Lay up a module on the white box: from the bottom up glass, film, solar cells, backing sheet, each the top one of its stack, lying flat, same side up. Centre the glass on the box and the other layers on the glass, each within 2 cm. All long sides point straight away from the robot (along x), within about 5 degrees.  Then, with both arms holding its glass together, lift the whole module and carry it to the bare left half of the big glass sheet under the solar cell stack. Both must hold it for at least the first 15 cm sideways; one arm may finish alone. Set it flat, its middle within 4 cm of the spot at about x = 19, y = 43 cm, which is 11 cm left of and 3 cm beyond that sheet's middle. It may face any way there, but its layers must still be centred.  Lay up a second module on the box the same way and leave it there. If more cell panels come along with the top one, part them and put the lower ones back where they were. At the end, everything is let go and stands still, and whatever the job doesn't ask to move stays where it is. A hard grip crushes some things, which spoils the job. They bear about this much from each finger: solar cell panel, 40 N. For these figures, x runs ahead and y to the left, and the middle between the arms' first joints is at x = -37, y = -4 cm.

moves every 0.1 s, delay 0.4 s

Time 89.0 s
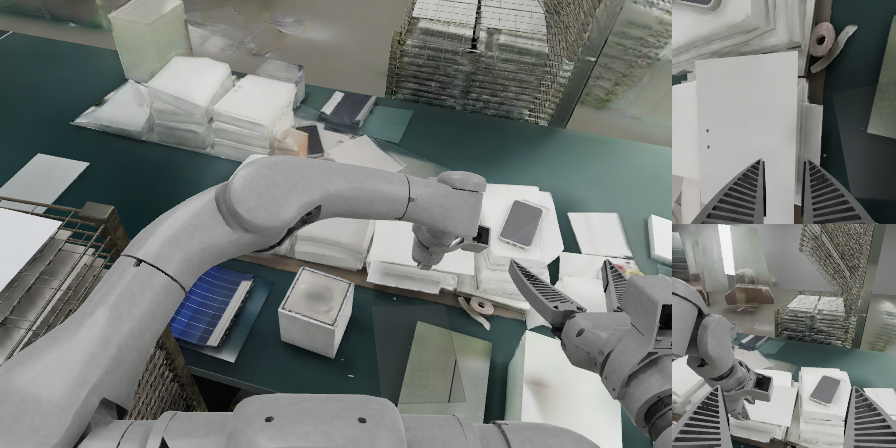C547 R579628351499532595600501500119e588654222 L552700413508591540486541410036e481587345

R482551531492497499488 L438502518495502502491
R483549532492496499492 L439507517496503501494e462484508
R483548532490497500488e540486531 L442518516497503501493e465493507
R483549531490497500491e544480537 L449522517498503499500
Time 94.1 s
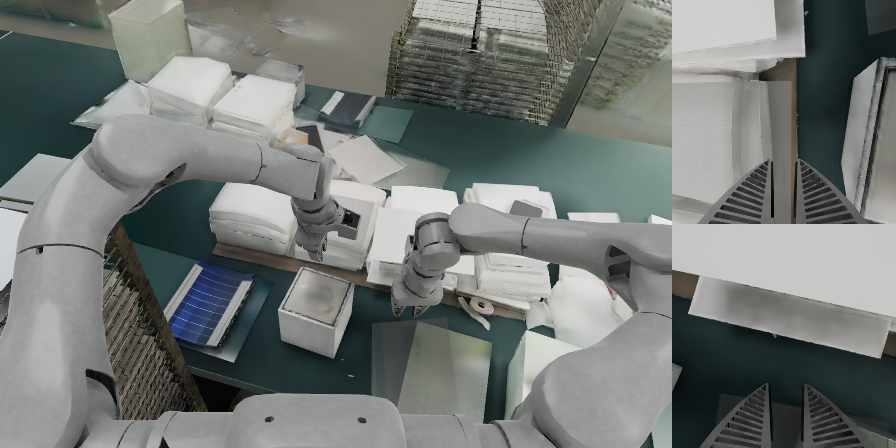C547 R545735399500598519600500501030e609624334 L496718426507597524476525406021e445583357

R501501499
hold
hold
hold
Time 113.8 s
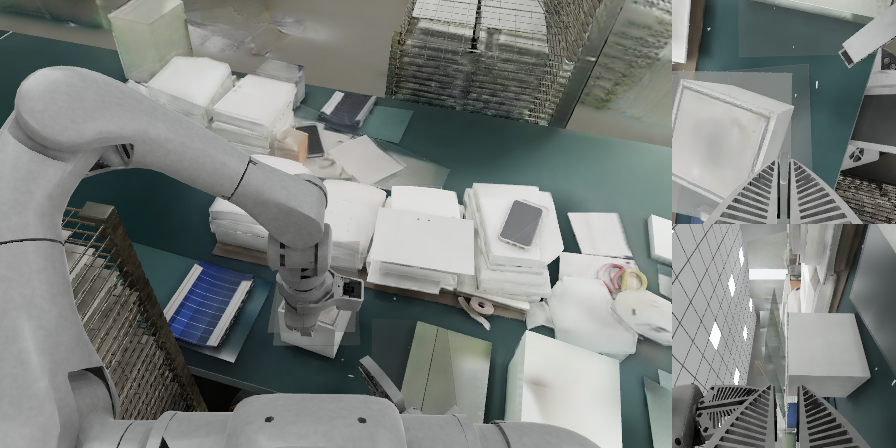C547 R519711354448501585500600499021e598653229 L492707370501598519497519402008e437564348

L500502495
L500501497
hold
hold
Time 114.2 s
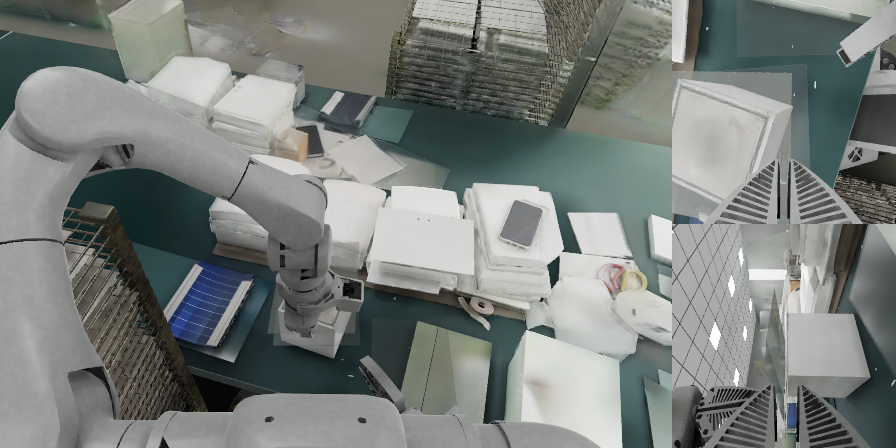C547 R519711354448501585499600499021e598653229 L492707369501598518497518402008e437564348

hold
L500500499500500501500
L499501499500499503500
L498501501501499505500
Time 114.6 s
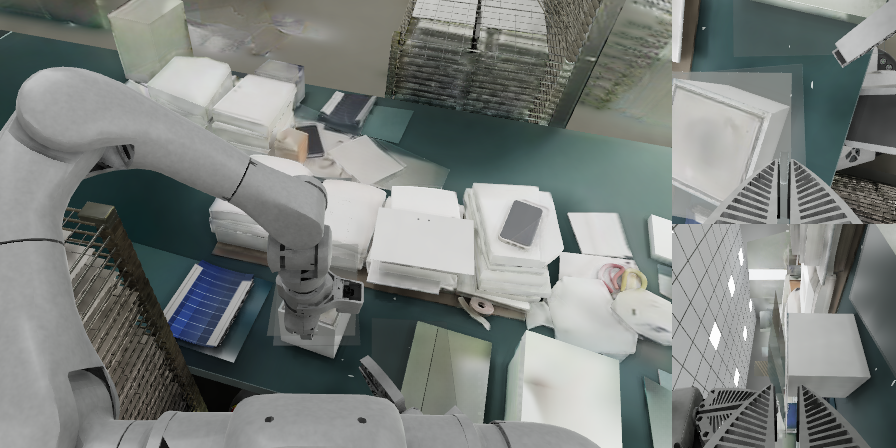C547 R519711354448501585499600499021e598653229 L492708368501598518498518402008e438564348

L497502501501499507500
L496501501501499507500
L497500502501499506500e525494494
L497499503501500503510e515494494
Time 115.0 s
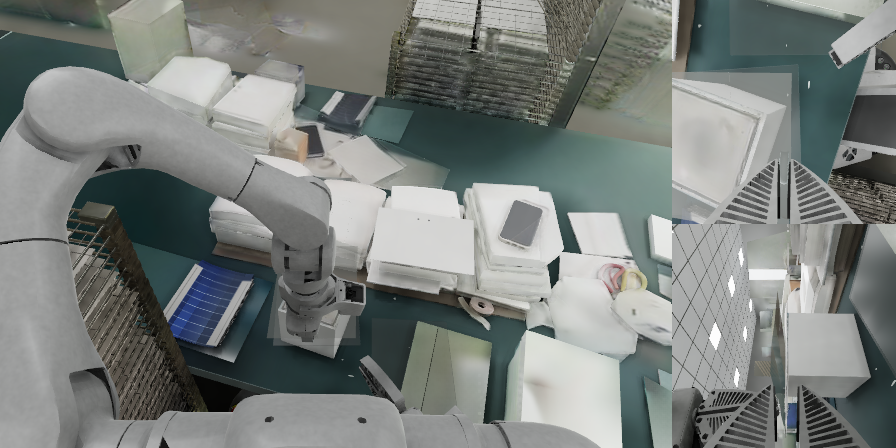C547 R519711354448501585499600499021e598653229 L492708367498599517499516401008e441564348

L501498504501500501510
L501498504501500500506
L500498503
L500498503
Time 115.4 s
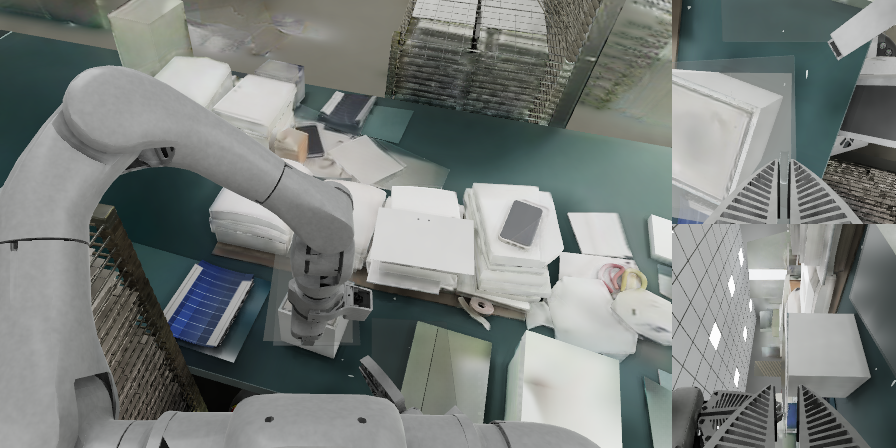C547 R519711354448501585499600499021e598653229 L491709366491598516499516401010e449564347

L500499503
L500492502
L500484502
L501474502
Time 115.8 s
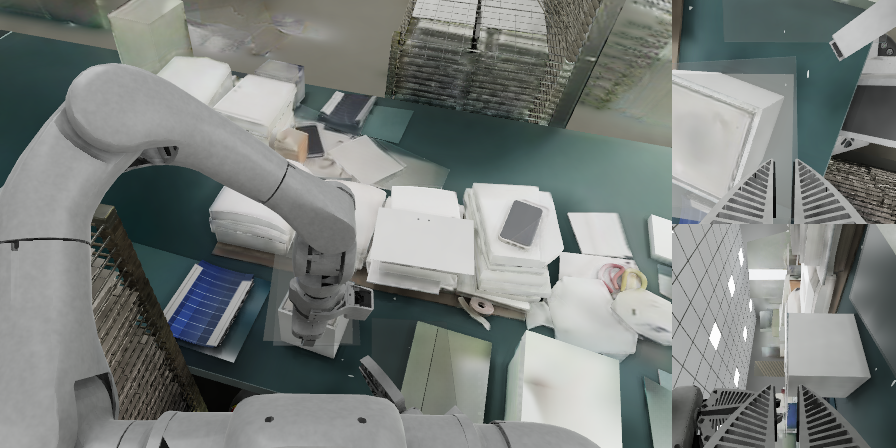C547 R519711354448501585499600499021e598653229 L491709367490598516499516401017e450563347

L501468502
L511479510502501499500e506484487
L521492518503502498500e515493492
L538499530505505497500
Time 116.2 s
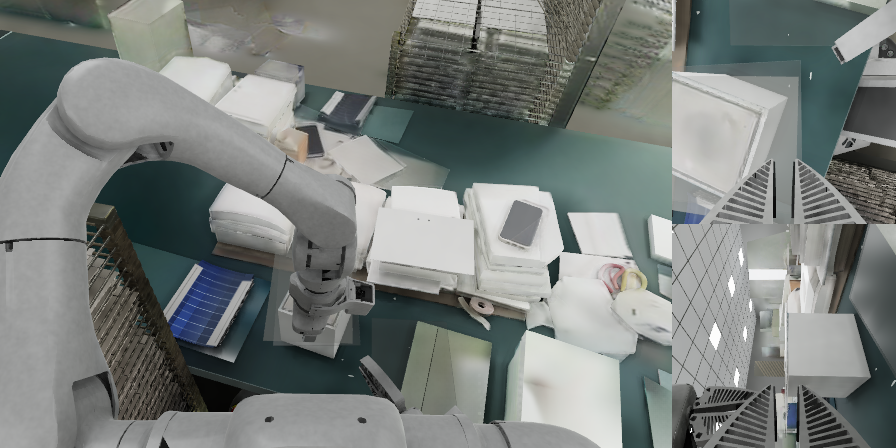C547 R519711354448501585499600499021e598653229 L492705367491598517499517401017e449560345

L548502537505506496500
R493497499498498499500 L554506537506507495500
R487494498497497498500 L555507537507507495500
R471486496495494495500 L558508536509506496500e537518499
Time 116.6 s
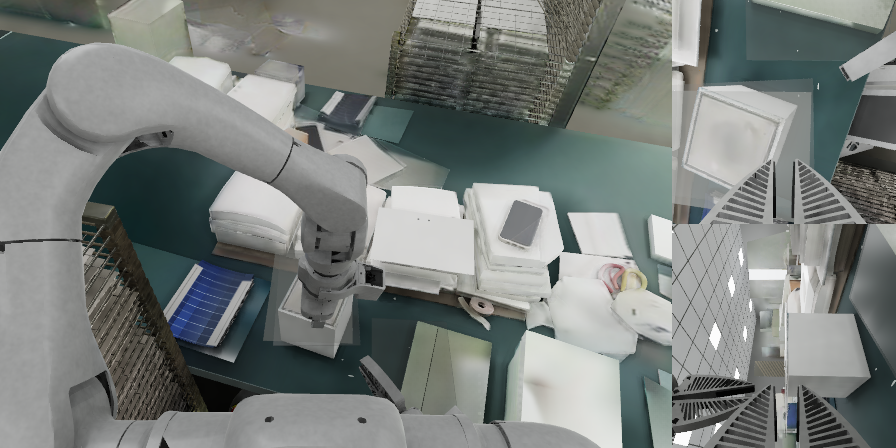C547 R519711354448501585499600499021e598653229 L498698373493598520497520402017e452556342

R459481495493491492500 L559508536510505496500e539522497
R447475499493488491500 L559508537512505496500
R440474503493487491500e502511512 L558509536513504497500
R437474512494486491500e489532519 L553509532513504498500
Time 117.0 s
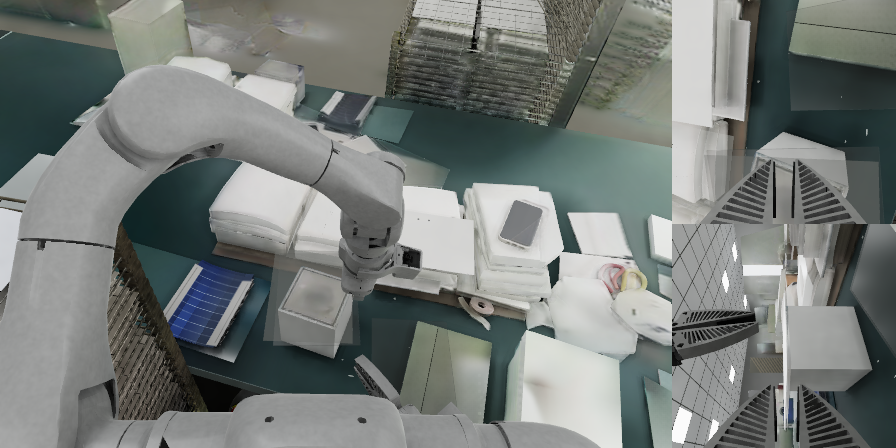C547 R513709354444508583503600493021e601652230 L522699391502595532490532406017e465564343

R438477521494487491500 L550509528512503498500e533538494
R439481530496489490500 L536507519508502499500e521533498
R441482538497490491500 L520509508504500500500
R444487546498491491500 L508506502
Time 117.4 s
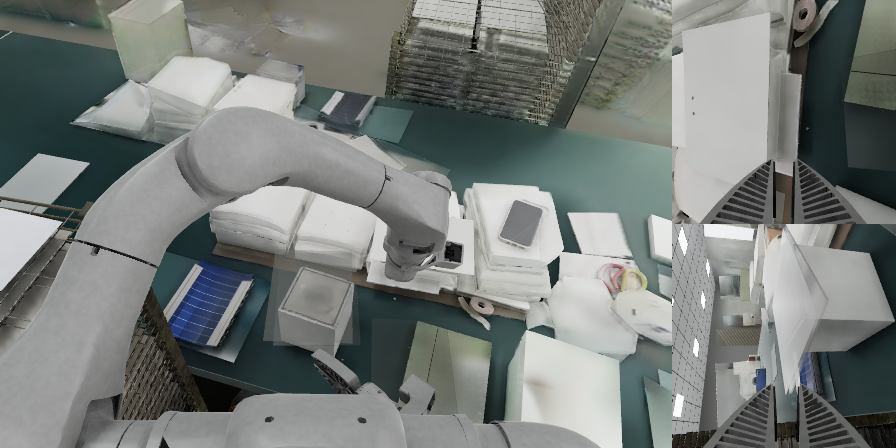C547 R490703354433528569519596480021e601656237 L544701408509587549486549414017e480574341

R445494549499492489500e433550581 L502504498
R447504549498493488500e431534582
R449511547497494487500 Le495504506
R454523542497496484505 Le494505507
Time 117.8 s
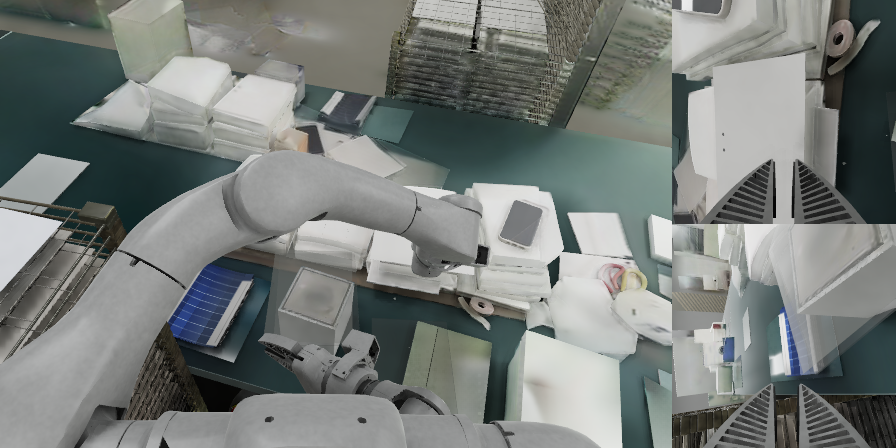C547 R466703363429546554538589474021e585677257 L555703414511582556486557419017e487584340

R457530538496497482505 L496504499
R477537546497500479500e500446641
R486543550498502476500e478438621
R494531547501504481500e471449584
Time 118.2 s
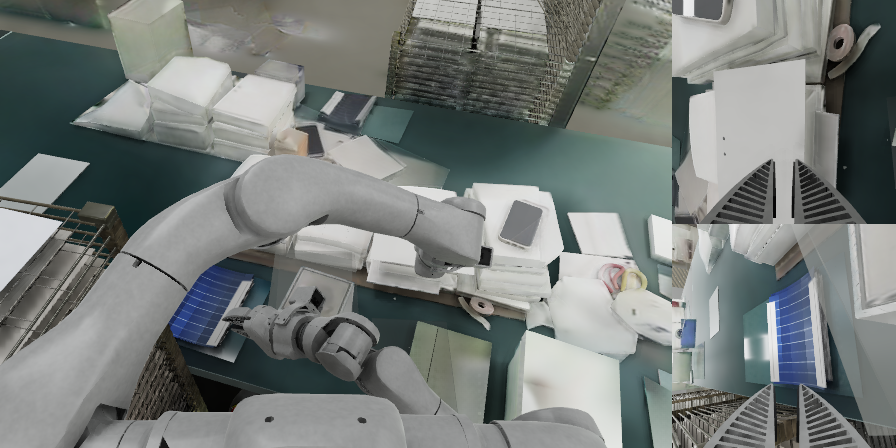C547 R443711375434563541557577473023e565685291 L555703414510582556486557419017e487585340

R496509541504504488500e474465547
R495498520503501496500
R497496507
R500500502
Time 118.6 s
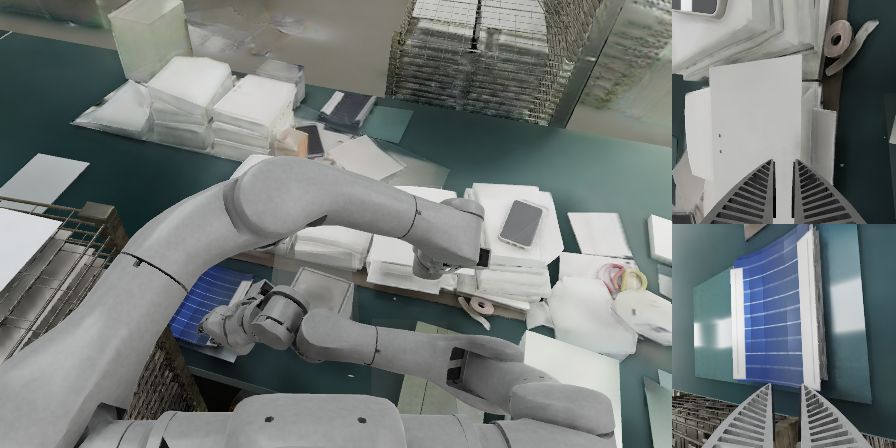C547 R435729383452581535575558468025e560674325 L555704413510582556486557419017e486586341

hold
hold
R500506502 L498507500
R499510504 L496514501
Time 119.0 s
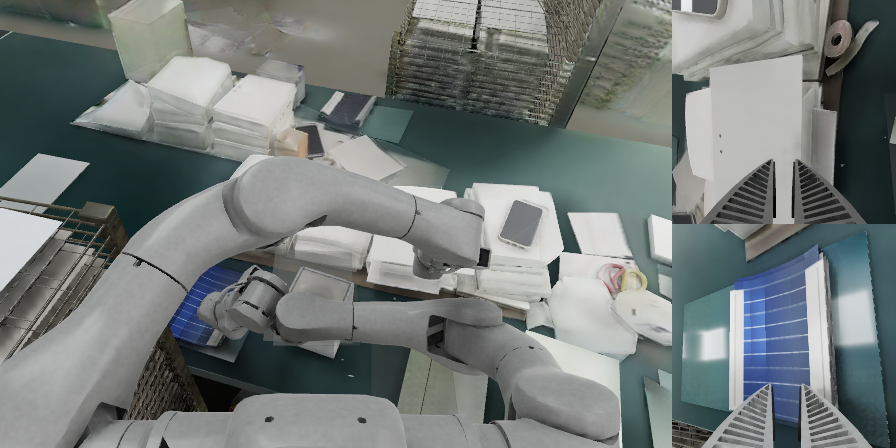C547 R433729388455581537577556469025e555667334 L555703414510582556486557419017e486587341

R498514502e499494507 L497516501
R498517500e499492508 L501514501
R500508508 L502508501
R500506505 L502502501e496505504
R499505495 L502500502501501499490e496504505
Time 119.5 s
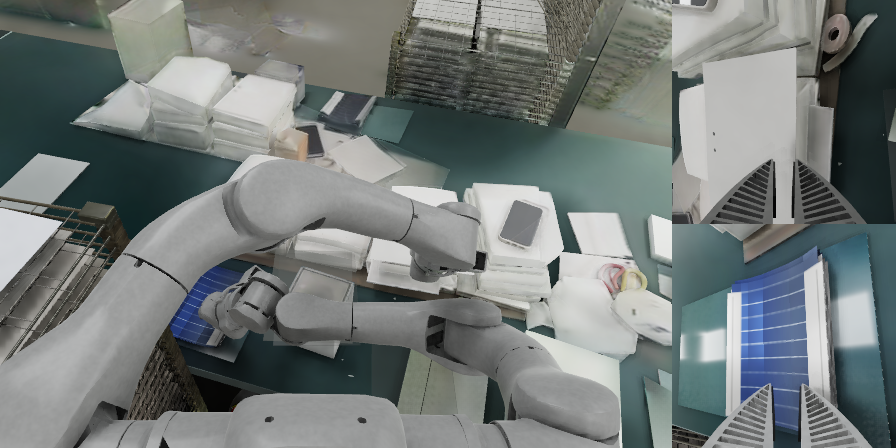C547 R433734387455582536577556469025e555667334 L554708413510583556486556419017e486589342

R498504488e498492508 L498502500500500500490
R496503481e497491509
R497502481
R496502481
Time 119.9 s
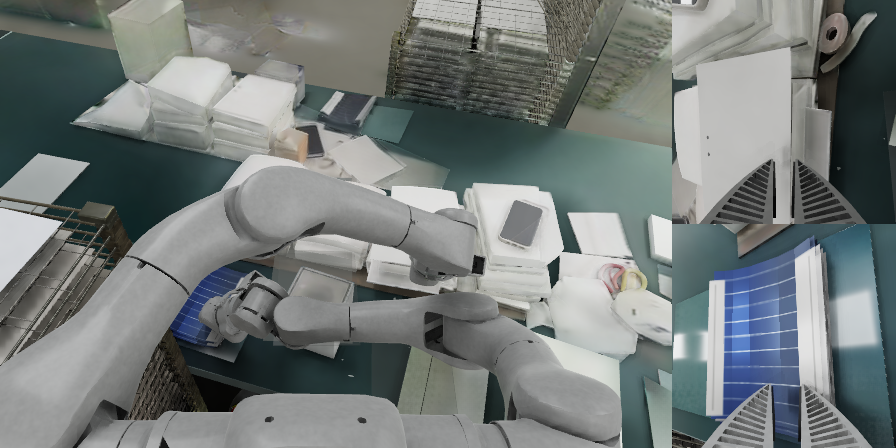C547 R432735389455581538576557469025e555665336 L554709414511582556485557419009e485591343

R497503482
R499496489e497492507
R500496495e498494505 Le498503503
R500487504
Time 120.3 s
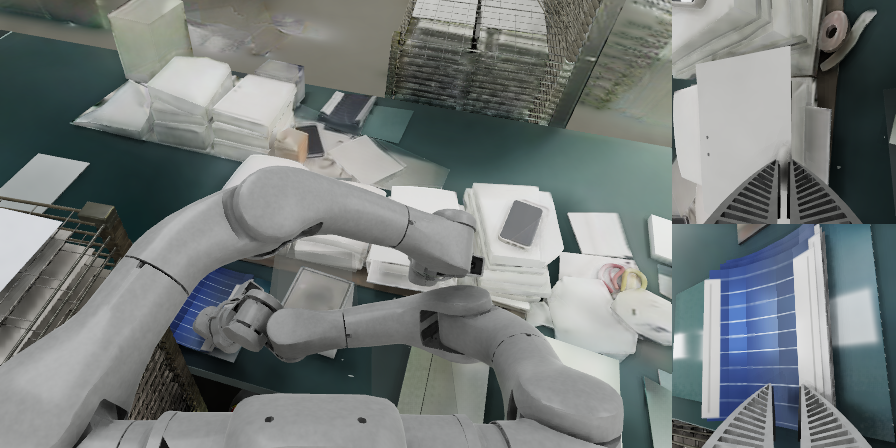C547 R430735382455581538576557469024e554663338 L554710414511582556485557419007e485591343

R502482499503501500500
R503477496505502500500
R509487487510505501500
R514496479515507502500
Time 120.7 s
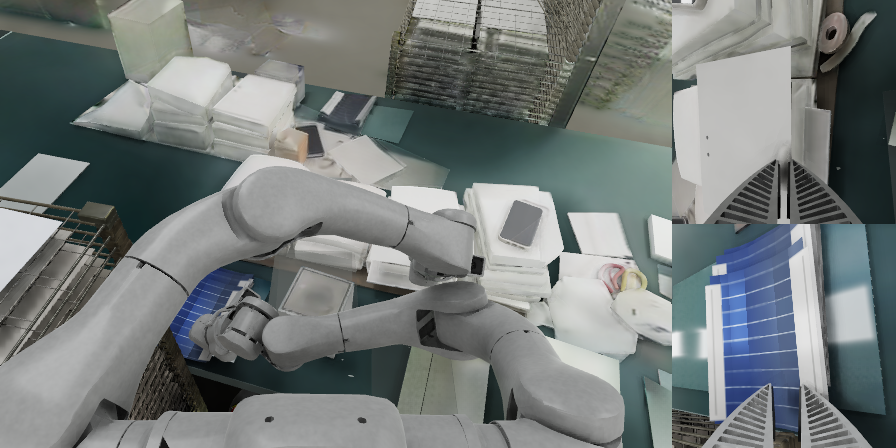C547 R430734378456582536577556469025e554662338 L554710414511582556486557419007e485591344

R514503473514508502500
R510501478513507503500e466486509
R499496494510504503500
R492499502505501503500
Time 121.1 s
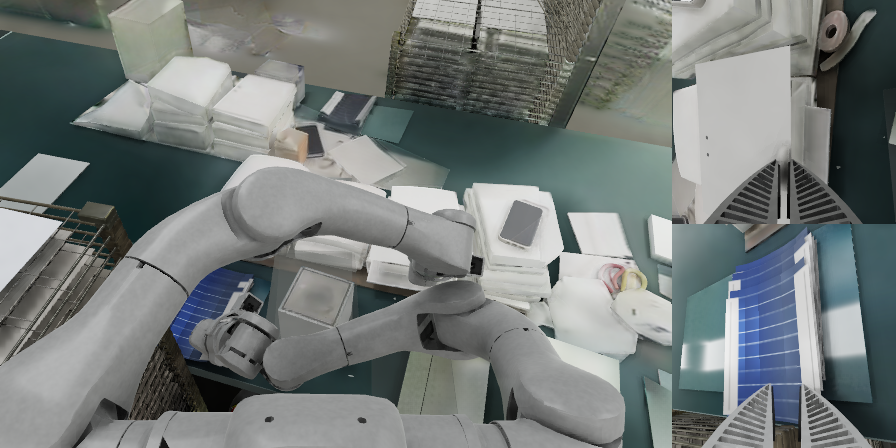C547 R435731373459576550576559472025e552662339 L554710414511582556486557419007e485592344

R495502502
hold
R498498500
R498497500
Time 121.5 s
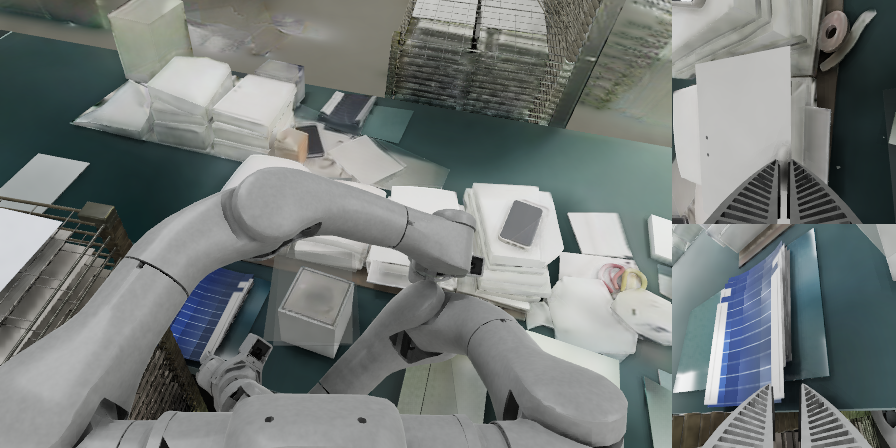C547 R438734367461569561573563474025e546661339 L554710414511582556486557419007e484592344

R498497501
R498498501
R498498500
hold
hold
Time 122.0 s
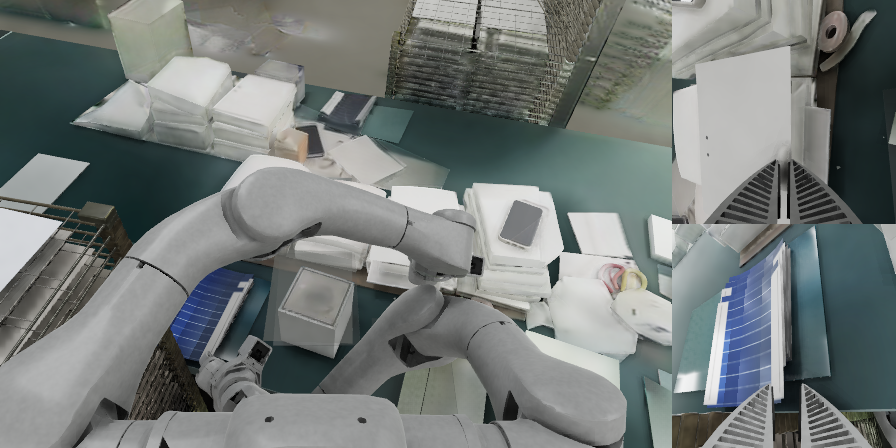C547 R438735367461569561573564474025e546662338 L554710414511582556486557419007e484592344

hold
hold
R499505504500497500489 L500495500
R498510508500495500489 L500489499
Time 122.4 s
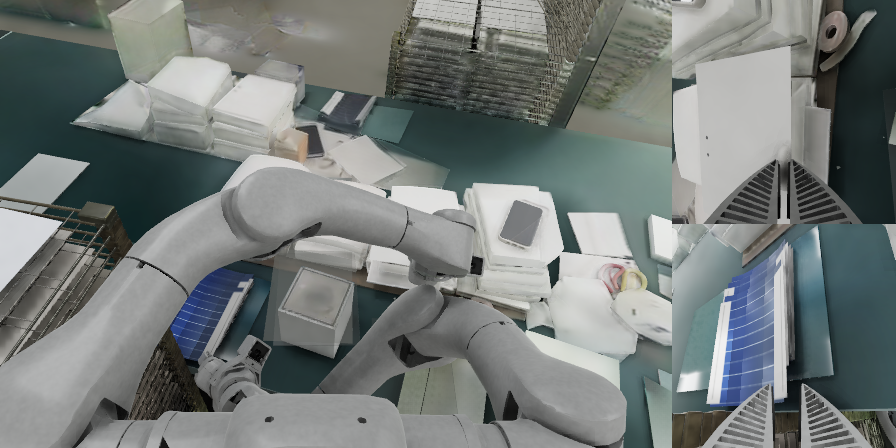C547 R438735367461569561572564475025e546662338 L554710414511582556486557419007e484591344

R499517509499497499495 L498490492
R498519509 L496495483
R499511504499500501500 L495503486
R501504499 L496509492
R502500498499501502500 L498507497499500500514
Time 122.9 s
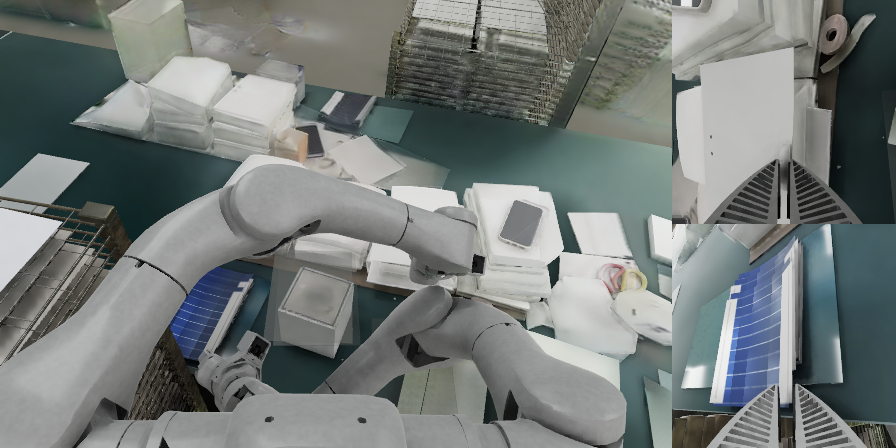C547 R436736370457567560573565479013e549663338 L554707413511582556485557419007e484591344

R501498498500500504500 L499503499499500500514e504496496
R501496499500500505492 L500501501500500500525e504495495
R501496499501500505492 L503496502501500499518
R500494499501500506500 L501498502500499500509
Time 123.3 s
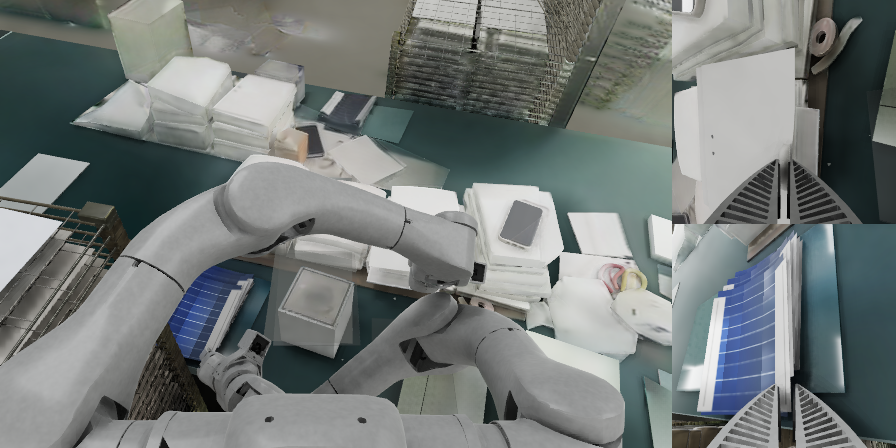C547 R436738372456567560572566479013e551665336 L553708408511582556485557419012e482590345

R501495498501500506500
R502493499501499508500e524514482
R501490499502499510500e530517477
R504494496501498510500
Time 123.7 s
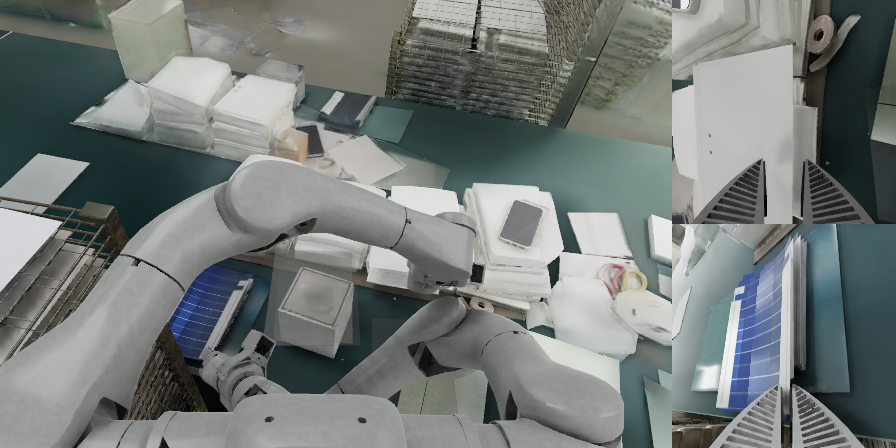C547 R435736372450562561567572481006e556667333 L553708409511582556485557419036e483590345

R502489496501497511500
R502478498501494511500
R503472497500491510500e540493494
R503474500500491506500e534490497
